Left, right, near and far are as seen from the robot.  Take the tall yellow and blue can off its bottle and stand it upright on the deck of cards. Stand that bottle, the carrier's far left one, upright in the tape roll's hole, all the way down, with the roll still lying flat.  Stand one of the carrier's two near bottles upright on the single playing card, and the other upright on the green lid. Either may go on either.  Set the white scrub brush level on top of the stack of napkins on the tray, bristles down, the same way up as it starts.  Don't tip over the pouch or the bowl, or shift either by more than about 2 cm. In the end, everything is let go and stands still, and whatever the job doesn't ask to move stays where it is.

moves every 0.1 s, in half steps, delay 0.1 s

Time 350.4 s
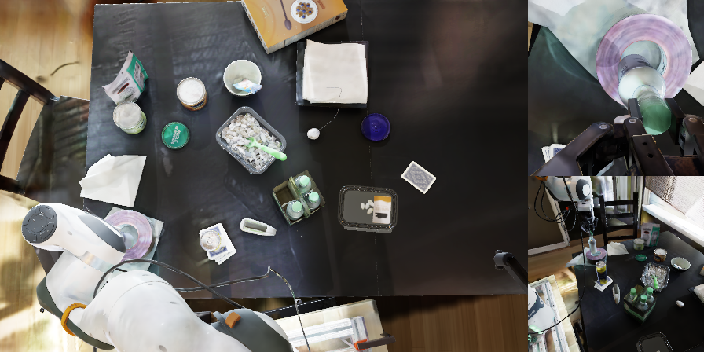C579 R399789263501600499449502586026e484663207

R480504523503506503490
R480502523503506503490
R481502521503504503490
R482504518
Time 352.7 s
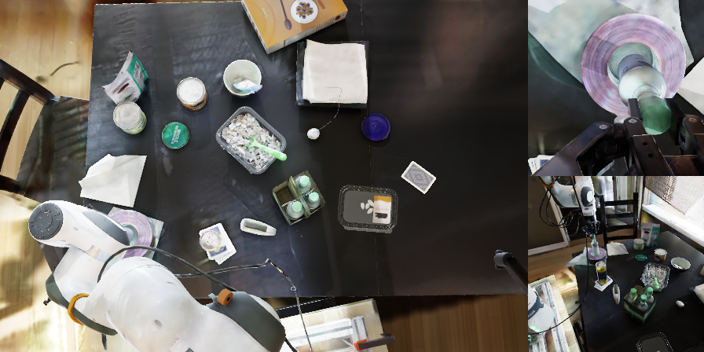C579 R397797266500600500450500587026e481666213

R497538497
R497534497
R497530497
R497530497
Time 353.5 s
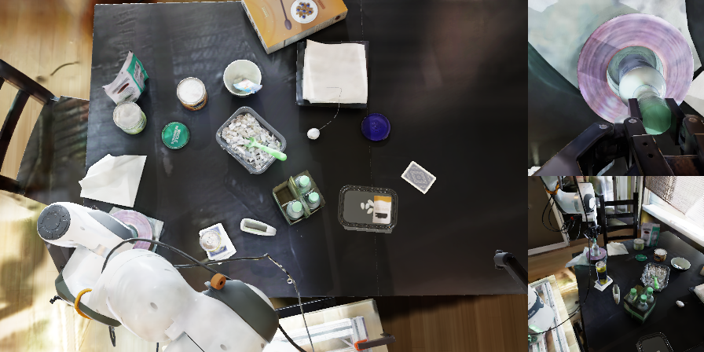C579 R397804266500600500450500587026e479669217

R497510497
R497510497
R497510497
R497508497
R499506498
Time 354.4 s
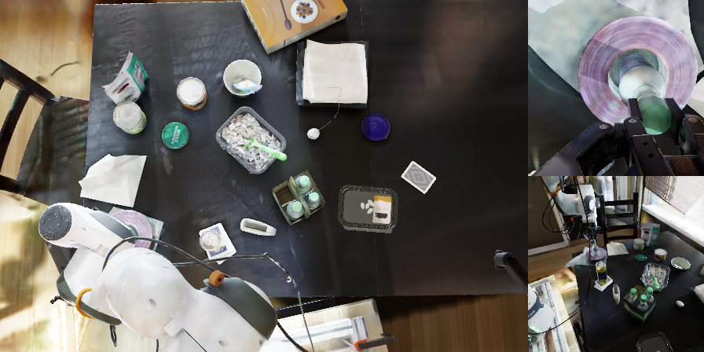C579 R397806266499600500450500587026e478670217

R500498500500500500522
R500498500500500500522
R500496500500500500515
R502470499499500498506
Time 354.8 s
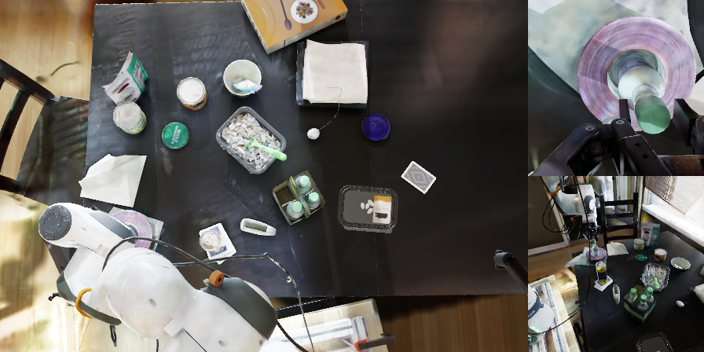C579 R396806266499600500450500587045e478669217

R502444499
R520410499
R541384496
R573404496
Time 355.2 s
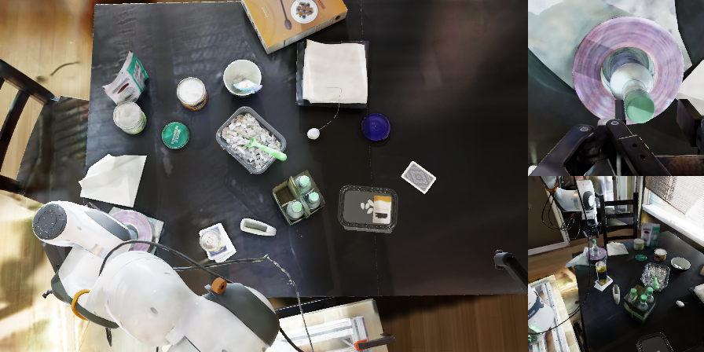C579 R396799268499600502451498587048e480667214

R598436497
R615470493495496497500
R593492486495496497500
R592500484495496497500
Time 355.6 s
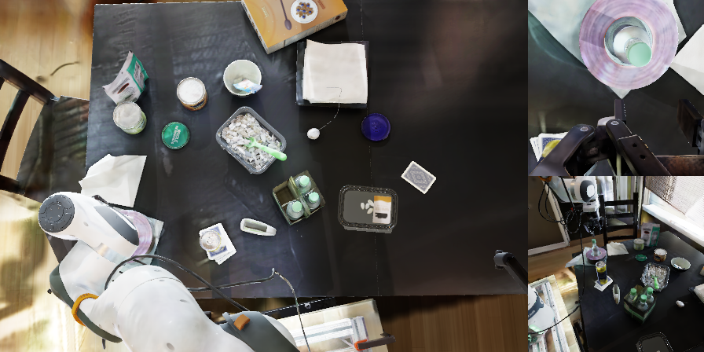C579 R406789271499600502452498588048e486662206

R592500487494496500500
R603498494
R581496496
R582496498
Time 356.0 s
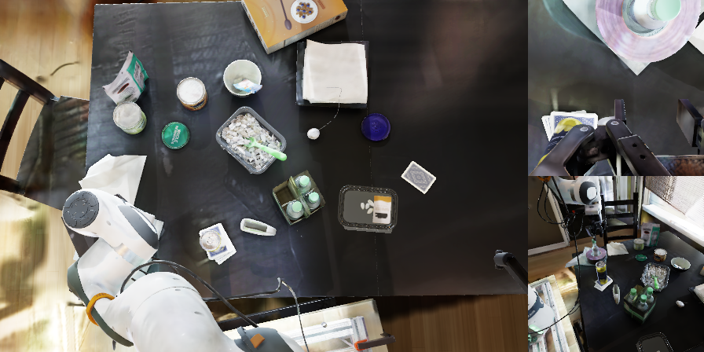C579 R417789271501600500452500588048e489659202

R585498495
R597498496
R577498494
R578498496
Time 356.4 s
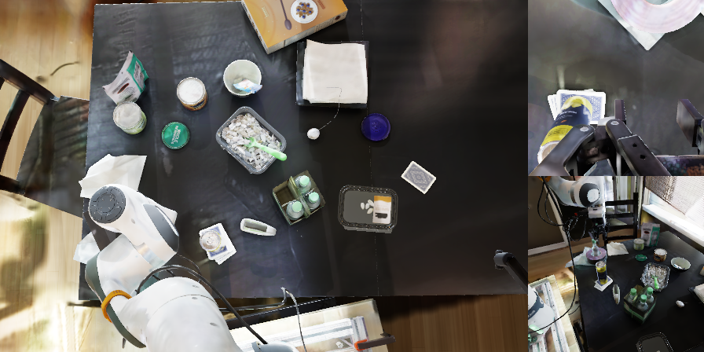C579 R430789273501600500452501588048e492658197

R583498495
R594498499
R575498496
R577498497
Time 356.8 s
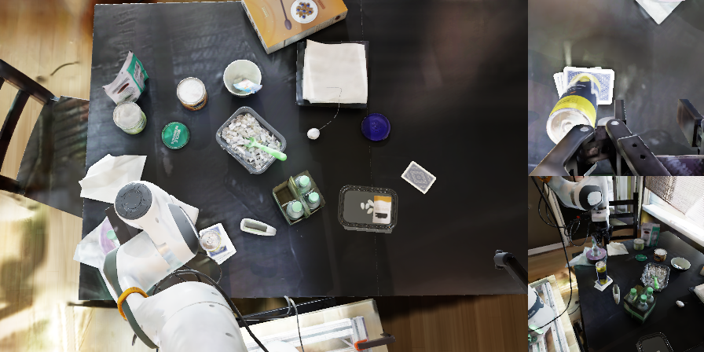C579 R442789275502600500452501588048e495656194

R581498496
R592498500
R573498496
R574498497
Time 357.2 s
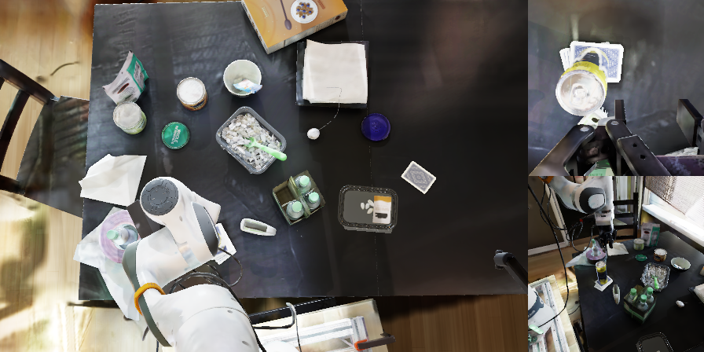C579 R453789277502600500452501588048e497656191

R578498496
R589498500
R571498497
R571500497
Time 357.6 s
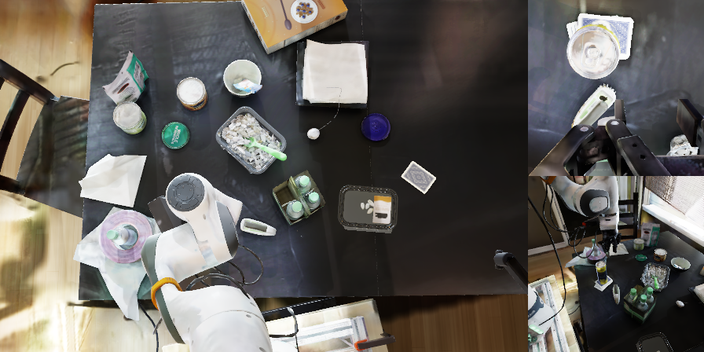C579 R465789278502600500452501588048e499655189

R575500496
R588500498
R568500497
R572500498
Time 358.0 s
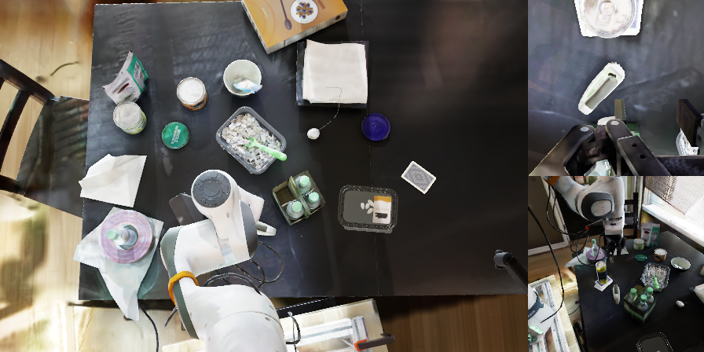C579 R476789280502600500452501588048e501655187

R575500499
R588500501
R570500498
R572500498
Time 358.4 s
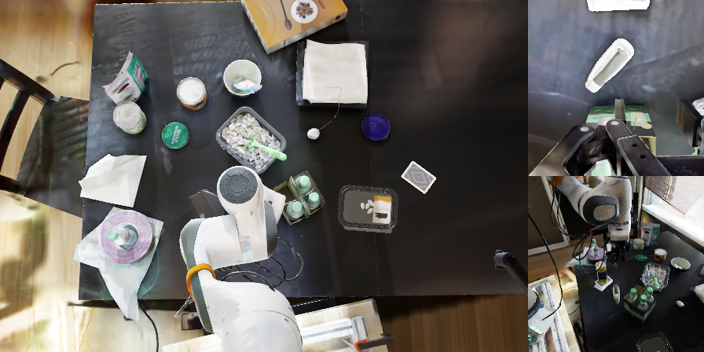C579 R486789281501600499453501588048e503655187

R577500500
R591500501
R572500498
R574502500
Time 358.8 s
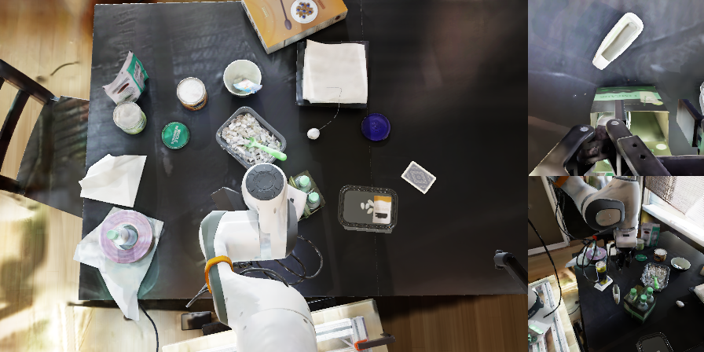C579 R498789283500600499453500588048e504655187

R569504501500494500500
R571504502500494500500
R568506505500494500500
R554506504500494500500
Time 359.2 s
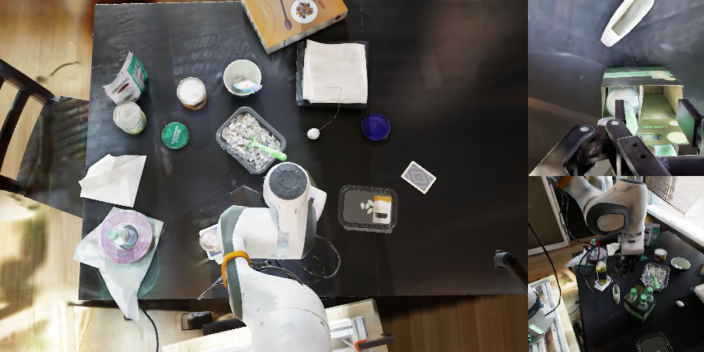C579 R508789284500600500453500588048e506655187

R542512503500494500500
R534518505500492500500
R528522505499492498500
R527524503497494500500
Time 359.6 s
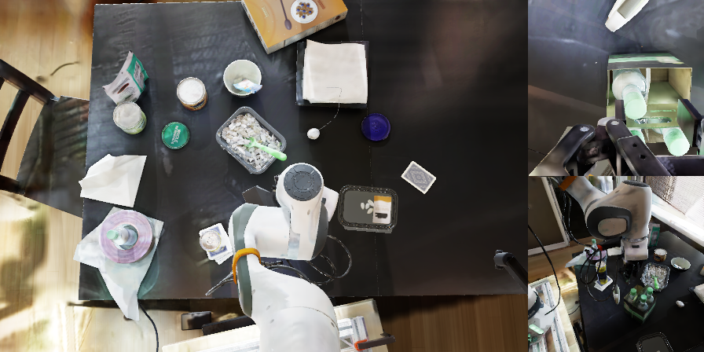C579 R514789284500600501453499588048e507655188

R525522502497494500500
R527520503497494500500
R525520505498494501500
R524516506498494501500
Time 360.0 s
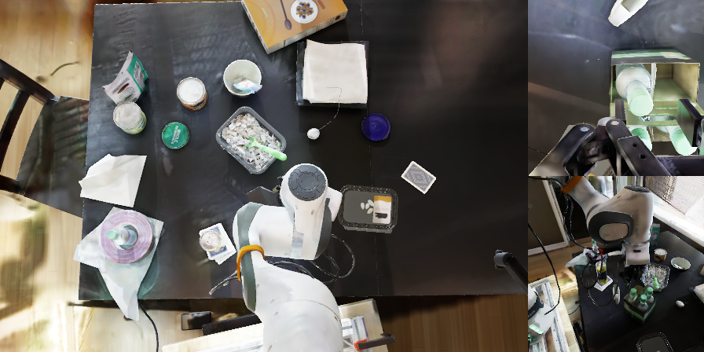C579 R516792284500600501453499588048e507655190

R518514506498494501500
R514510504498494501500
R510508505498494501500
R508506503500494500500
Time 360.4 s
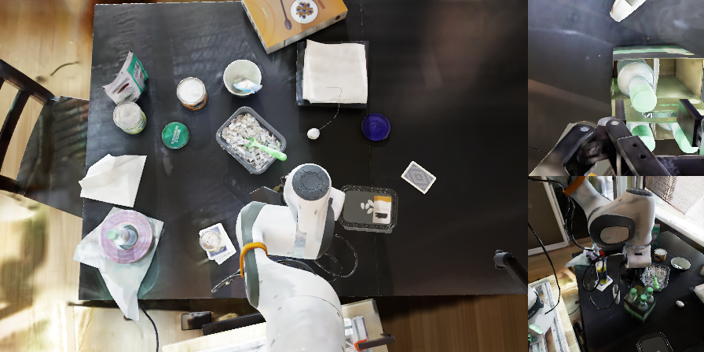C579 R518793285500600501453499588048e508655192

R508506503500494500500
R508506501497494500500
R508506501
R504504502
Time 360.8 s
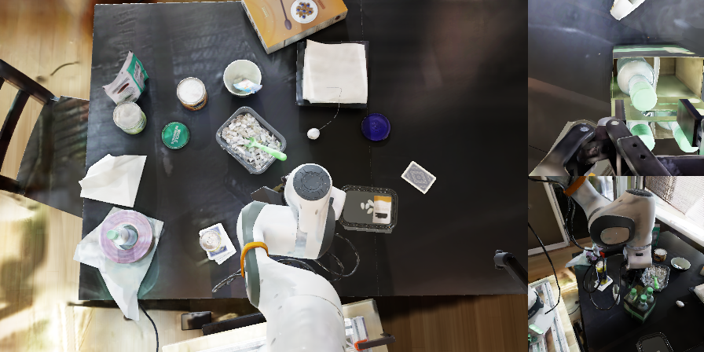C579 R518793285500600501452499588048e508655192

hold
hold
hold
R497498497
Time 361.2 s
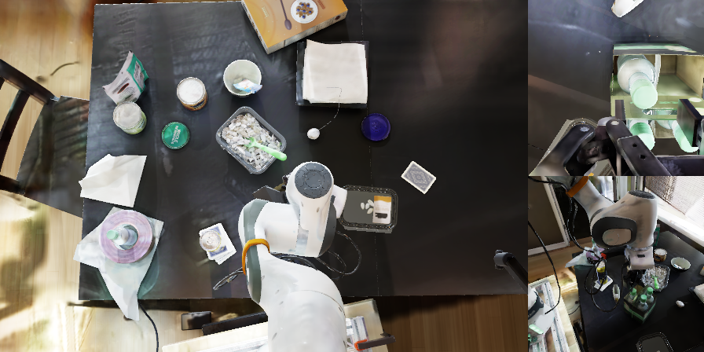C579 R519794285500600500451500587048e508655193

R499498496
R500498494
R500498494
R500498497
hold
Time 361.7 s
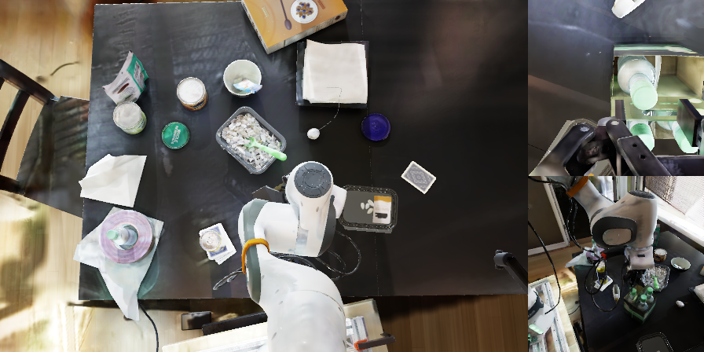C579 R519794285500600500451500587048e508656193

hold
hold
R499516498
R500532500
R500534500
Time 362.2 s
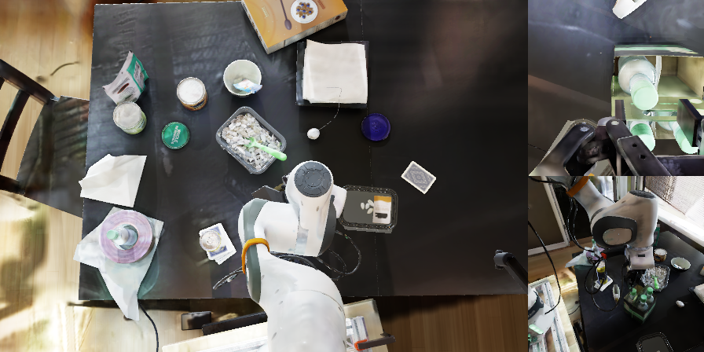C579 R519794285500600499451501587048e508656194

R500542503
R501542507
R501542507
R501534507
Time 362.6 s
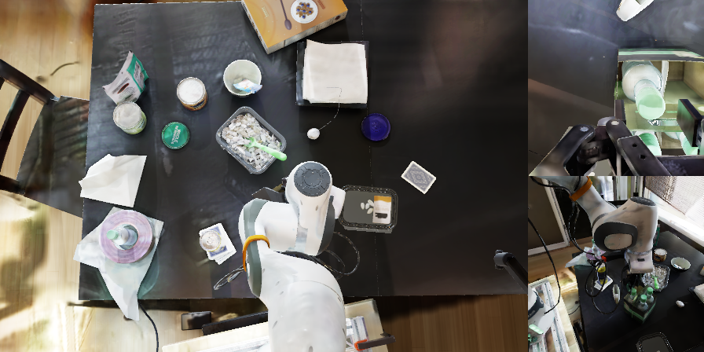C579 R519798284500600497451502587048e508656197

R501530507506500500500
R501526507507500499500
R501526507507500499500
R500528506
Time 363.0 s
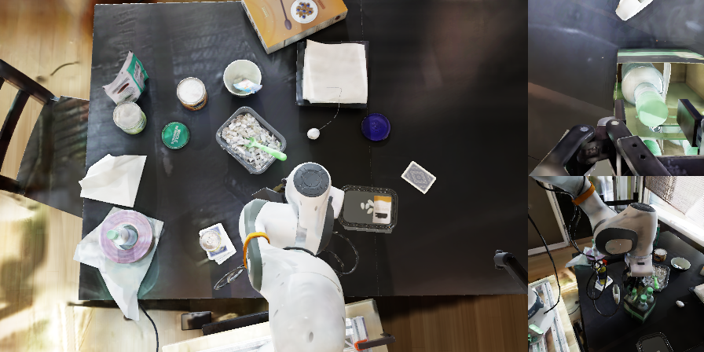C579 R519801285500600498451502587048e508657200

R500528503
R500524503
R500518503
R500512503
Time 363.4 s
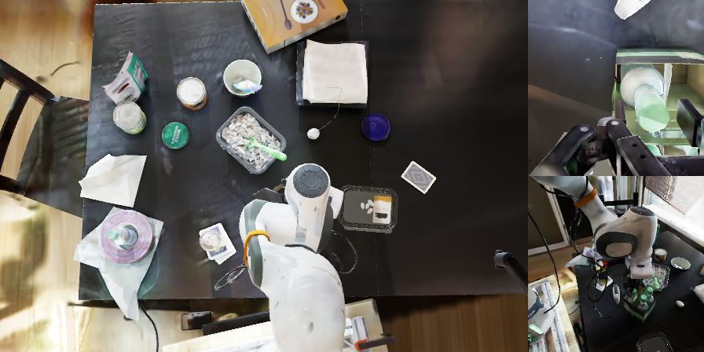C579 R519804285500600498451502587048e509658203

R500510503
R500508503
R499508498
R500506497
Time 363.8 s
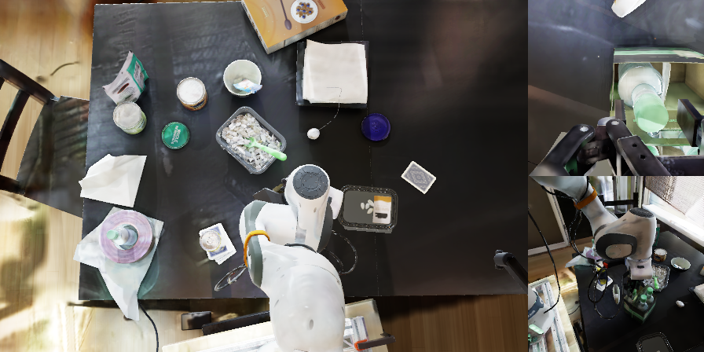C579 R519805286500600499451501587048e509658203

R500504497
R499500498
hold
hold
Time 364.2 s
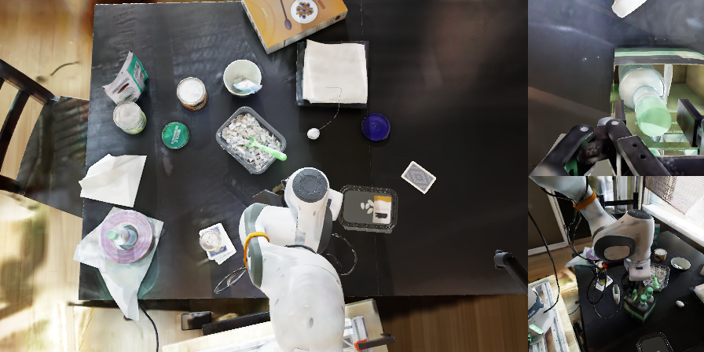C579 R519806285500600500451500587048e509658203

hold
R500498500498502501460
R500500500498502501460
R500498500498502501460
R500498500498502501464
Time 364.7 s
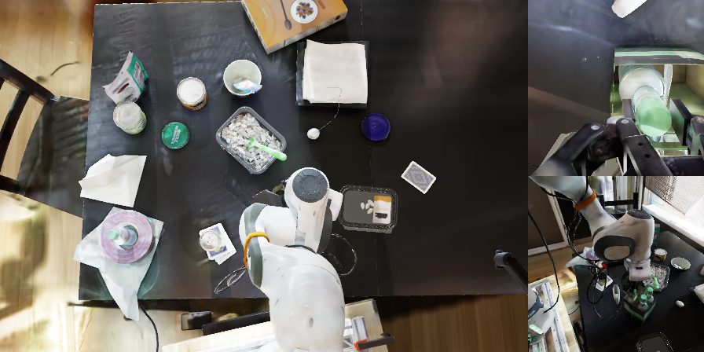C579 R519806285500600500451500587031e509658203

R500498500498502501474
R500498500498502501474
R500472500498502501474
R500446500
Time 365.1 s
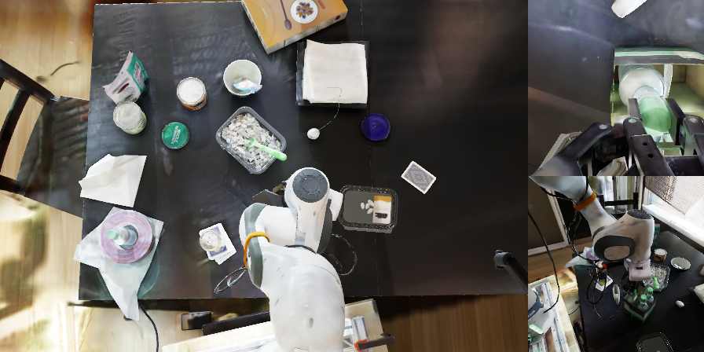C579 R519806285500600500451500587026e509658203

R498414501
R498388501
R498374501
R499370498
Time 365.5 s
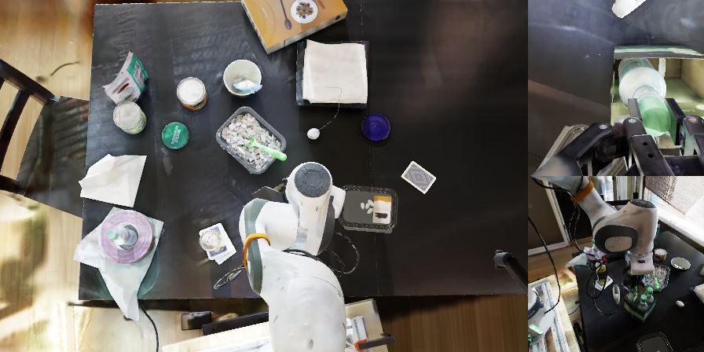C579 R519797286500600499451501587026e508656197

R499372496
R499374496
R502362496
R505350496
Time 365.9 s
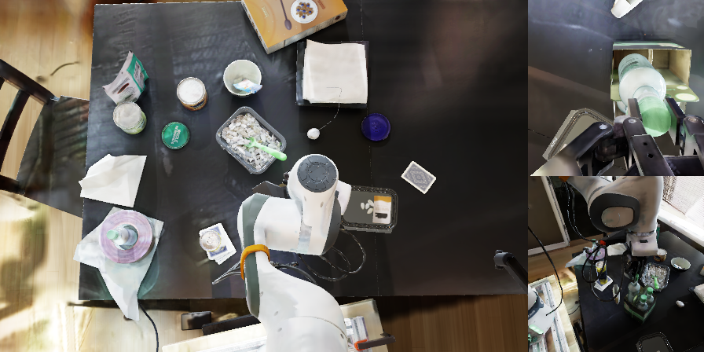C579 R519780286499600499451500587026e507654184

R539362509
R577380519
R600422525
R613460530
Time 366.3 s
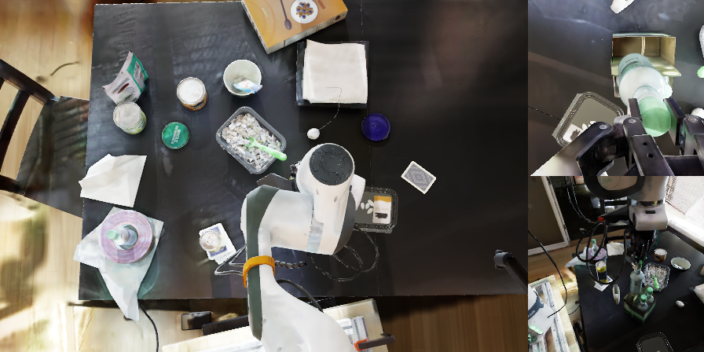C579 R523761287498600501452499588026e507654175

R611484531497496497490
R584498528496496495490
R583506529495496494490
R586512532495496494490
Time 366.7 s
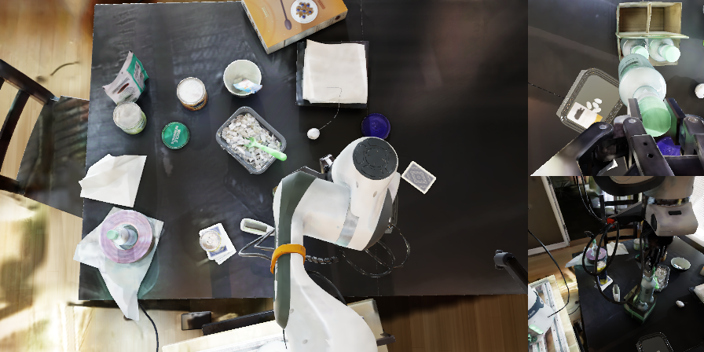C579 R537758290497600502453497588026e509654179

R597516536496496493490
R584512530498496494490
R587520533498496494490
R588526538500496494490
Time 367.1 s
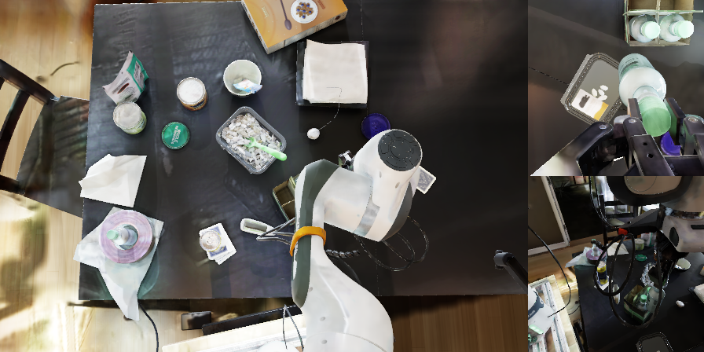C579 R547761292497600500453499588026e511655185

R596532541500496494490
R579528537500496494490
R581530539
R583532542
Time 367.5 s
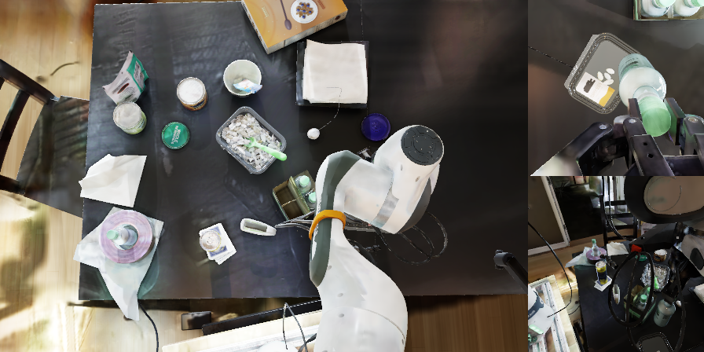C579 R559765294498600499452500588026e514656193

R592536545
R576530540
R578532541
R582534543
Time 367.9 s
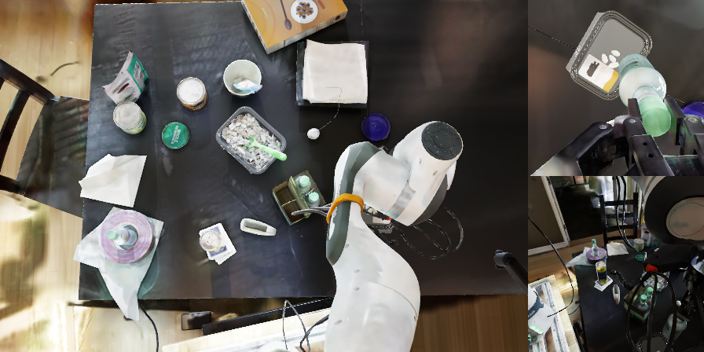C579 R569770297499600499452501588026e517658201

R590536546
R576530540
R579534540
R583536542
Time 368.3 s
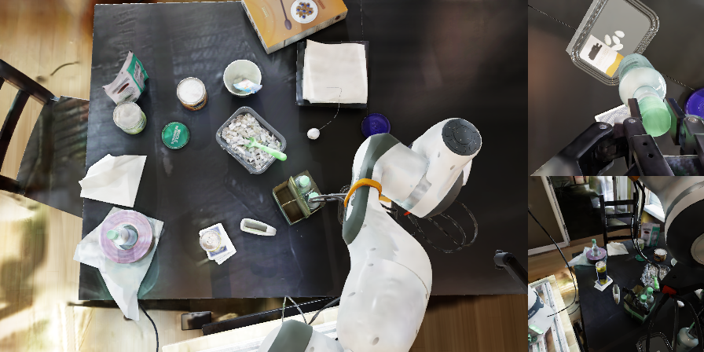C579 R579775300499600499452500588026e520661209

R592540545
R579532540
R581538539
R582540540
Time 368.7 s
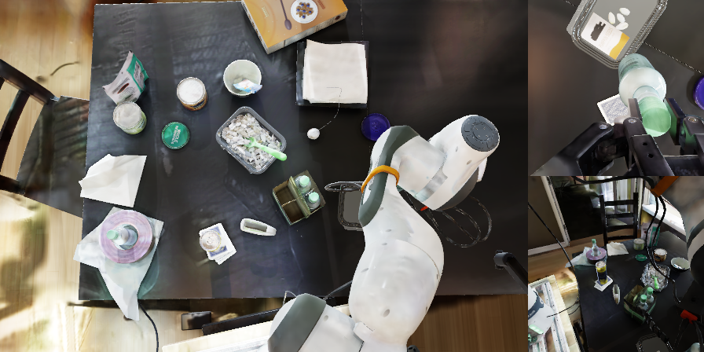C579 R590780303499600499452500588026e525666216

R590546544
R577538537
R577546537
R571550537
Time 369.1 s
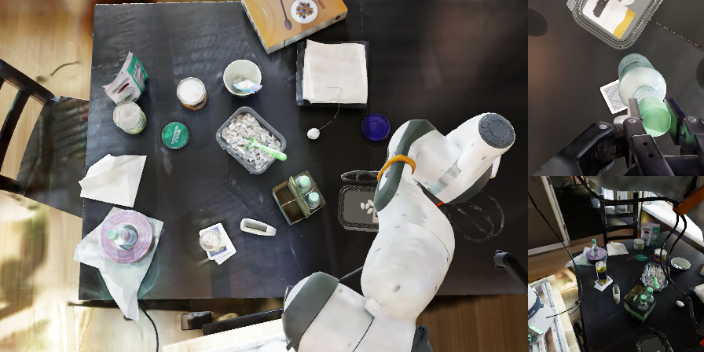C579 R599784306499600499452500588026e529671222

R570550535
R564548535
R552538529
R539534527
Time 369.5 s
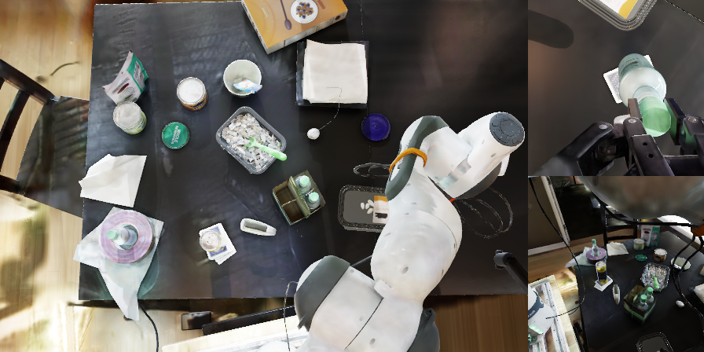C579 R608791309499600499452501588026e534677228

R529532525
R522530523
R518528521
R517526520
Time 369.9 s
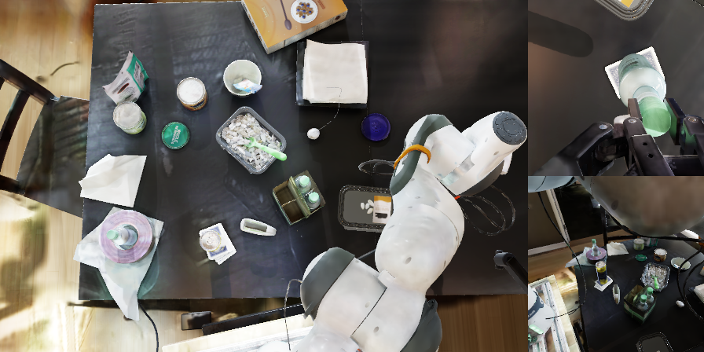C579 R611796310499600498452501588026e537681231

R518524518
R517524517
R517524517
R514518517
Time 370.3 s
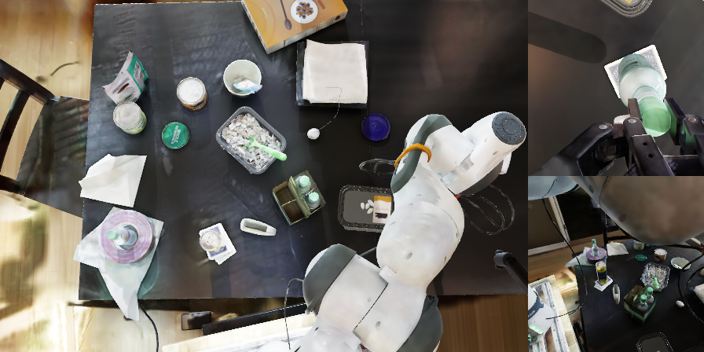C579 R613798310499600498452501588026e538683233

R513514515
R510508515
R510506515
R509506513
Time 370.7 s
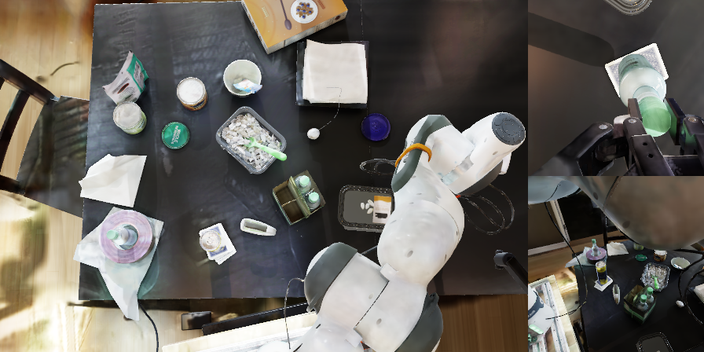C579 R613800311499600498452501588026e538684233

R509506513
R506508510
R507506508
R504504505
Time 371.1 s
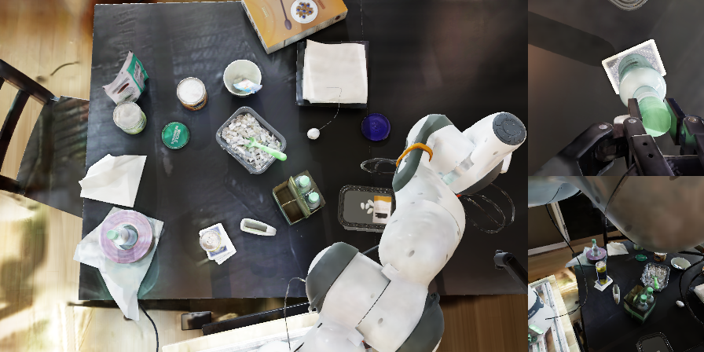C579 R614800312500600500451500587026e539685233

hold
hold
hold
hold
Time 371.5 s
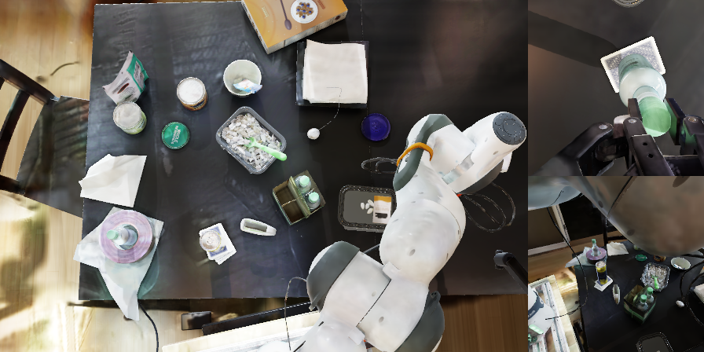C579 R615801313500600500451500587026e539685234

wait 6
R497506500
R497512500
R498518501
R498520501
R501522502
R501522502
R501520502
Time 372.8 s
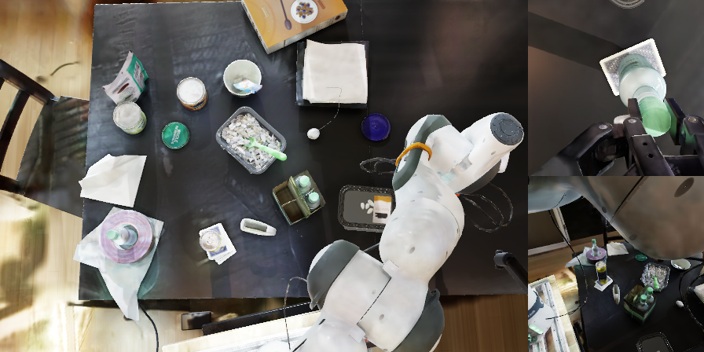C579 R614803313500600500451500587026e540686234

R501514502
R501508502
R503504500
R503502500
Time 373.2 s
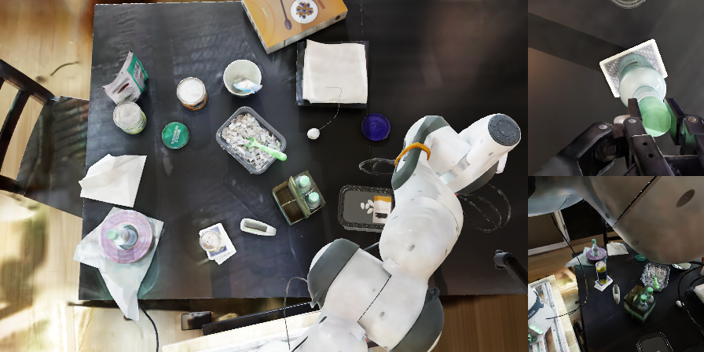C579 R614805313500600500451500587026e540687235

R501502502
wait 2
R500502500500500500514
R500500500500500500514
R500500500500500500514
R500498500500500500507
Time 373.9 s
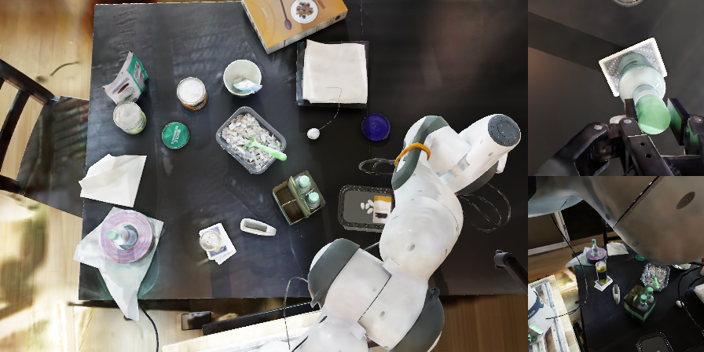C579 R614805313500600500451500587036e540687235

R499472498
R499444498
R477410491
R453384479
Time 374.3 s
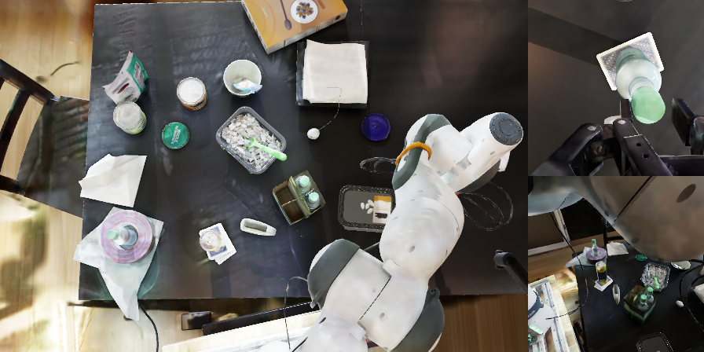C579 R615802315501600502451499587039e539686234

R424406467
R400438454493502501500
R388474443490504501500
R408494445490504501500
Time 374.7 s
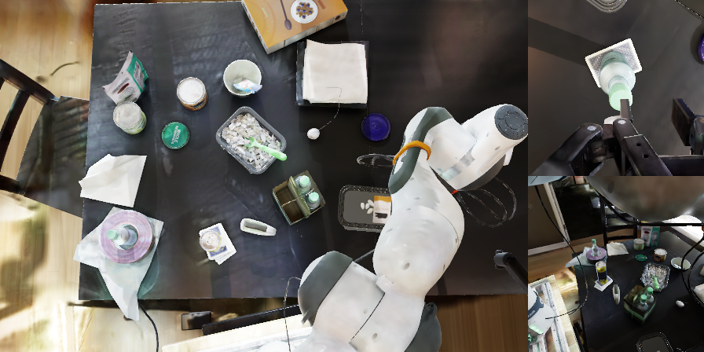C579 R607788316499600504449496586039e535678229

R413502445492504497500
R416502445493506495500
R406500446495506494500
R423496453496506495500
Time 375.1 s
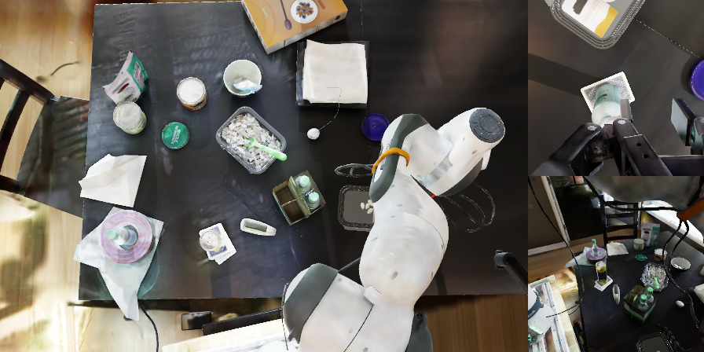C579 R596789312498600502449497586039e530673226

R420494453496504495500
R419494451496504495500
R409496449496504495500
R425496456496504495500
